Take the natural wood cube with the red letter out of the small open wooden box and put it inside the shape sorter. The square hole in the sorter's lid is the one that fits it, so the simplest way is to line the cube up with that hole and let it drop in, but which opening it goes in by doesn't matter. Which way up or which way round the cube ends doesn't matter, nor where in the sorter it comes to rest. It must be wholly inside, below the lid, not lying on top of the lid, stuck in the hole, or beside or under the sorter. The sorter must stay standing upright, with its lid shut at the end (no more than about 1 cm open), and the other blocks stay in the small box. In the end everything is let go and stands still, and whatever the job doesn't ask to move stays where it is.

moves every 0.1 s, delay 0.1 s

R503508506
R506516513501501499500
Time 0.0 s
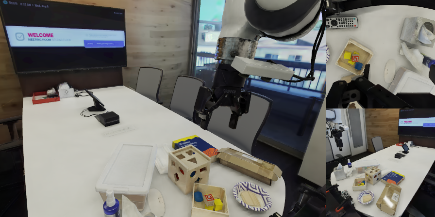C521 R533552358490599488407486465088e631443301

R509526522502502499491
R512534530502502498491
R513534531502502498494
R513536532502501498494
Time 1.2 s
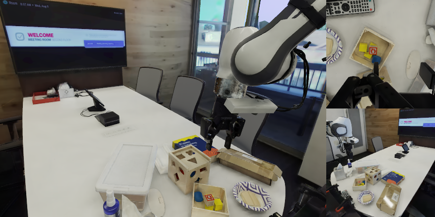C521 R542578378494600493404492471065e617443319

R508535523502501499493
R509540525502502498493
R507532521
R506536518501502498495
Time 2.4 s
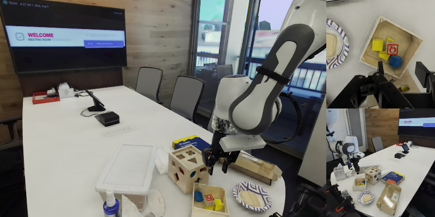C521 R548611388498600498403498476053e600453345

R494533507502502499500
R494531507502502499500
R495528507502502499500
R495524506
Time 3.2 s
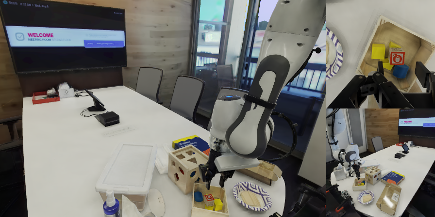C521 R548626388500600498402499478053e589463354

R496509506
R496509505
R496509505
R497507505
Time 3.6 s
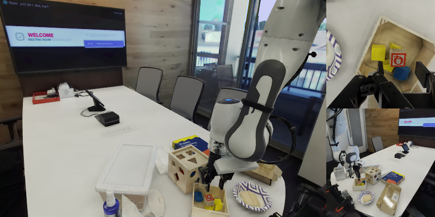C521 R548629388500600498402499478053e587465355

R497505505
R497503505
R497501506
R496501505
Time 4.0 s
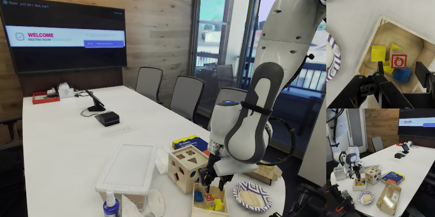C521 R548630388500600499402500478053e587466356

R497501504
R498501502
hold
hold
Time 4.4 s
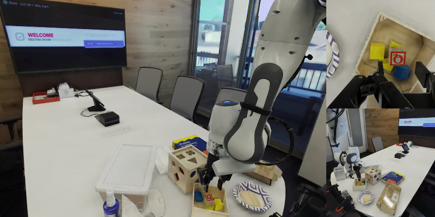C521 R547630389500600500402500479053e586467356

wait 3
R499504501
R498509502
R497516502
R496522503
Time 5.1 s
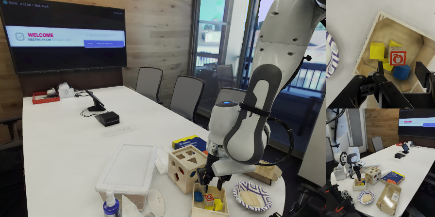C521 R547631390500600500402500479053e585468356

R496518502
R497518502
R497516502
R498515502
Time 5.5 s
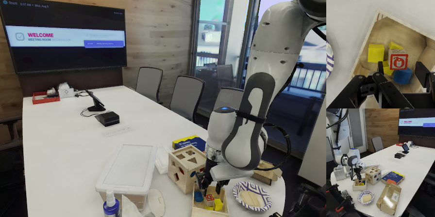C521 R546636390500600500402500479053e582472359

R498512501
R499511501
R499510501
R499510501
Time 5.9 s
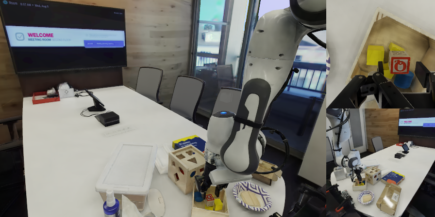C521 R546640390500600500402500479053e580475360

R499507501
R499507500
R499506500
R499504500
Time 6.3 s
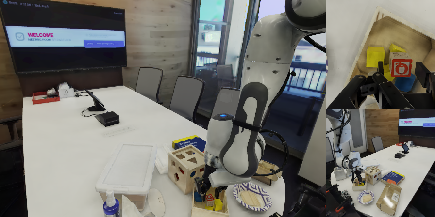C521 R546642390500600500402500479053e579477361

R499503500
hold
hold
hold
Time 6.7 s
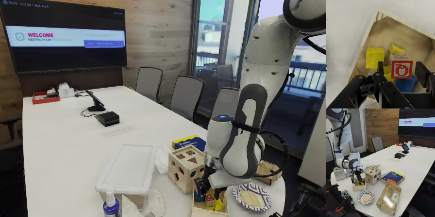C521 R546643390500600500402500479053e579478361

hold
R500500500500501500460
R500500500500501500460
R500500500500501500460
R500500500500501500460
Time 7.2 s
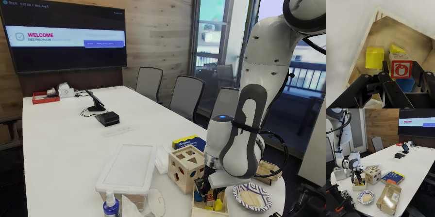C521 R546643390500600500402500479035e579478361

R500500500500500500469
R500500500500500500470
R500500500500500500470
hold
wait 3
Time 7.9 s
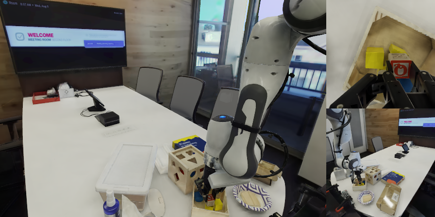C521 R545643390500600500402500479029e579478361

R500490500
R500480500
R500461500500498500490
R501444499
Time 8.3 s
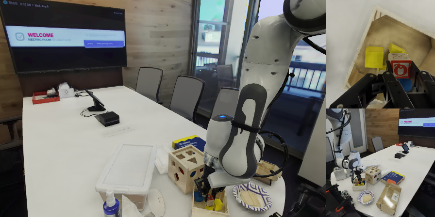C521 R545642391499600500402499480029e579476360

R504427496499494499490
R508416492498490498490
R506414499498488498490
R504416507498487498490
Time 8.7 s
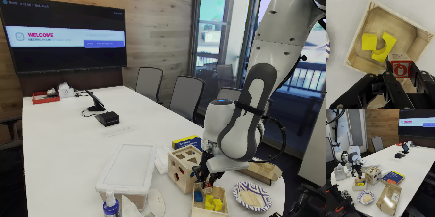C521 R542626393498600502403499475029e586466355

R500435519498488498490
R496454527498489498490
R491471531498490498490
R486485535498490498490
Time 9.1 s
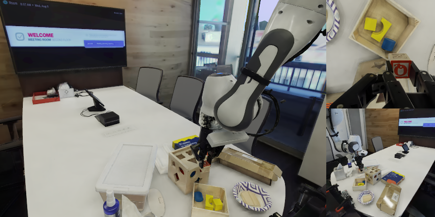C521 R539608399499600502406499466029e596456348

R482493538497490498490
R480498540497490498490
R478503542497490498490
R477505544497490499490
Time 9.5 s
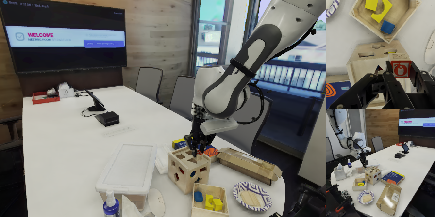C521 R533604410499600503409500459029e595459351

R477506544497490499490
R485505532497493498490
R486506528497493498490
R488507525497493498490
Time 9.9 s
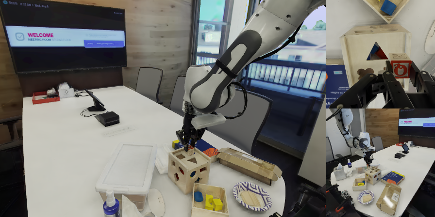C521 R526606421499600502412500453030e591465357

R489506525497493499490
R491505524498494499490
R494506521498495499490
R496506516498495498490
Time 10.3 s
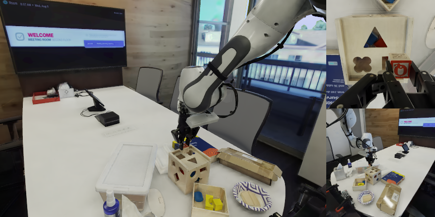C521 R522608427499600502414500449030e589469361

R498506513497496498490
R499505512498496498490
R500504511498496498490
R501502509498496498490
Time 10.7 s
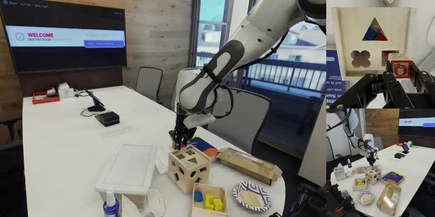C521 R520610430499600502415500448029e587473364

R502501509498497498490
R502501509498497498490
R503500507498497498490
R505499506498497498490
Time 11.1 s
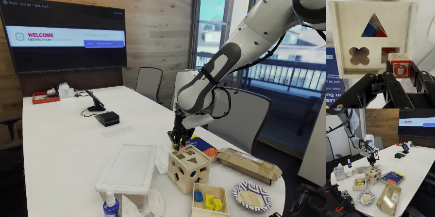C521 R519612432499600501415500447029e586475365

R506498505498497498490
R506497504498497498490
R506497504498497498490
R506497504498498498490
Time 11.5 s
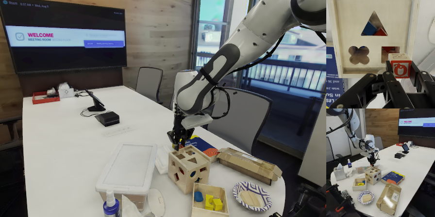C521 R518612432499600501415500447030e586475365

R505497504
R504498503
hold
hold
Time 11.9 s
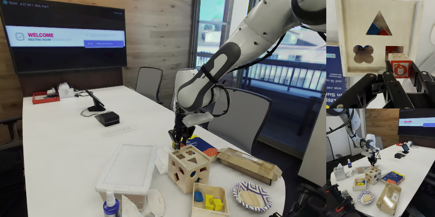C521 R520611433500600499416500446030e587475366

R499501498
hold
hold
hold
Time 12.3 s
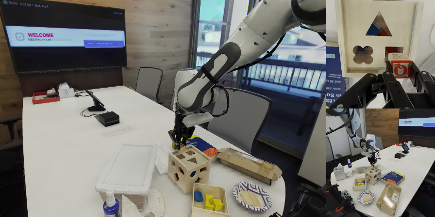C521 R520611433500600499416500445030e587476367

hold
R501503501
R501507501
R501512501
R501516502
R500513503
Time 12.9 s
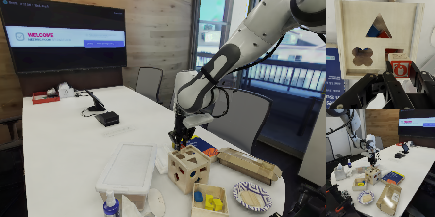C521 R520613432501600498416500445030e587476367

R500512504
R499511505502501502490
R499511506503501502490
R498509506503501502490
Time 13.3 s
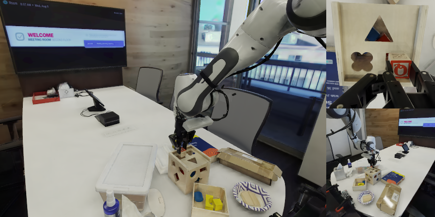C521 R521617432502600497416500445030e586478368

R498509505503501502490
R498509505
R498507505
R499506505
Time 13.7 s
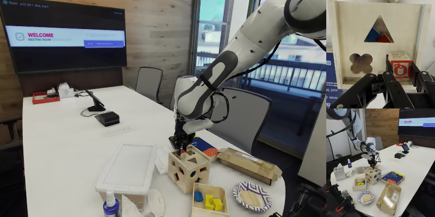C521 R521619432501600498416500445030e586479369

R498505505
R498504505
R498504505
R498504505
R498504505
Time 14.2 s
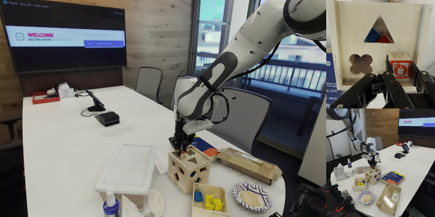C521 R521619432501600498416500445029e585480369

R499504504
R500504502
R500502500
hold
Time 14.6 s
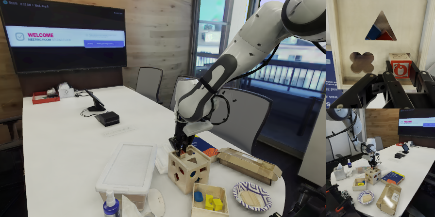C521 R521621434499600500416499445029e585481369

R499496499
R500496499
R501496500
R502496500
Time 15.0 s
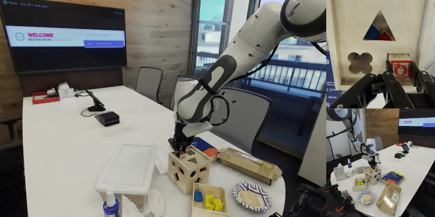C521 R520621433500600500416500446029e585481369

R502497500
R502497499
R501497499
R501498498
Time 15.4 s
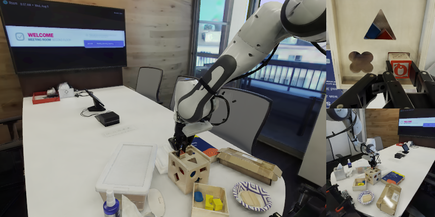C521 R520621434499600500416500446029e585481369

R501498498
R502498498
R501498498
R502498498
R502499498
R502500498
R502501498
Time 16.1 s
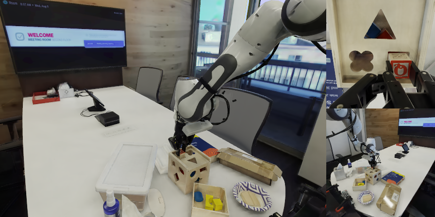C521 R520620434499600501416500446029e585480369

R501501498
R501501498
hold
hold
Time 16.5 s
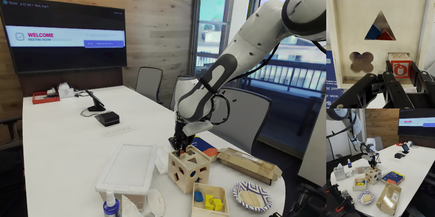C521 R520620433500600500416500446029e585480369

hold
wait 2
R499500500499500500516
R499500500500500500516
R499500500500500500516
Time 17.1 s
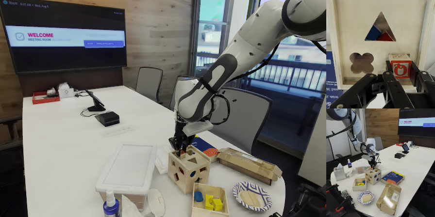C521 R521620433500600500416500446033e585480369

R499500500500500500510
hold
hold
hold
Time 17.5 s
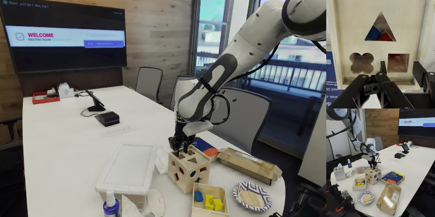C521 R520620433500600500416500446046e585480369

hold
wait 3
R500491501500500500506
R500482501500500500506
R500464501500500500517
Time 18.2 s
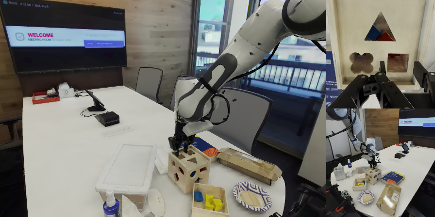C521 R520620433500600500416500446050e585479368

R500451500500500500513
R501445499499500500521
R502444497499500501511
R503456495499501501514
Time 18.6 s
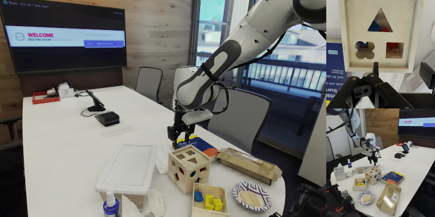C521 R519607435501600501416502445069e587474365

R504468494498501502506
R504483493498501502505
R503492494
R503498495
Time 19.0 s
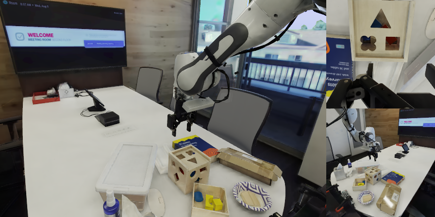C521 R520596434502600502416502446080e590468361

R502501496
R502501496
R501501496
R501501497
R500500497
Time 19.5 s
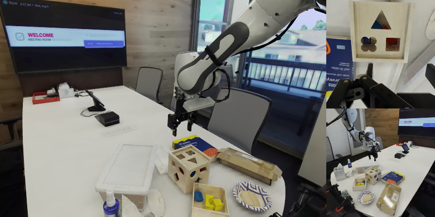C521 R520595434502600501416502446080e591468361

R501500498
hold
hold
hold
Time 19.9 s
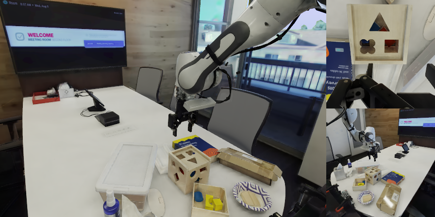C521 R521595433501600500415500447080e591467361

hold
hold
R498501501
R499501501
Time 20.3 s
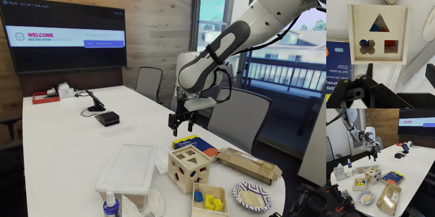C521 R521595433500600499416500446080e591467361

R499501501
hold
hold
hold
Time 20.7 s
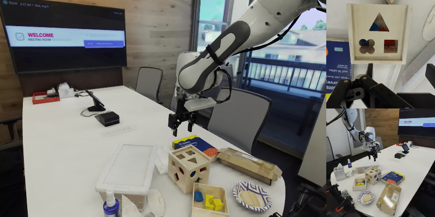C521 R520595433500600500416500446080e591467361

hold
hold
hold
hold
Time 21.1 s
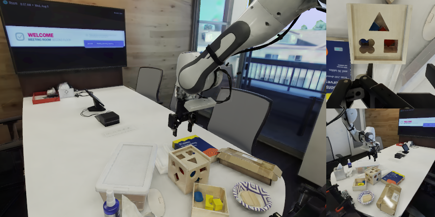C521 R520595433500600500416500446080e591467361

hold
hold
hold
hold
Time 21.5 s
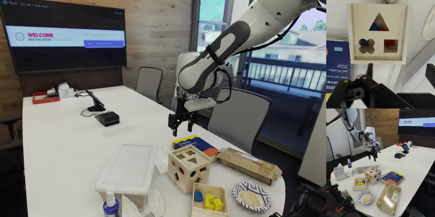C521 R520595433500600500416500446080e591467361

hold
hold
hold
hold
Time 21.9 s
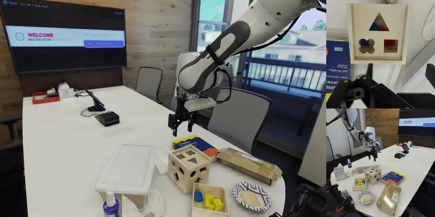C521 R520595433500600500416500446080e591467361

done
